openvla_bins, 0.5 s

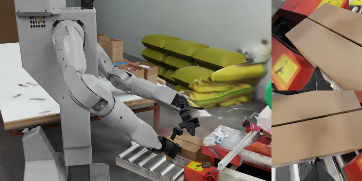R 215 300 1583, 66 33 68, 60 31 -73, 0. L 300 242 1665, 22 82 -52, -93 34 14, 0. Camera 839, 0 -94 -34

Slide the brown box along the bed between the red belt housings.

121 151 119 118 131 140 0 140 135 153 136 117 127 0
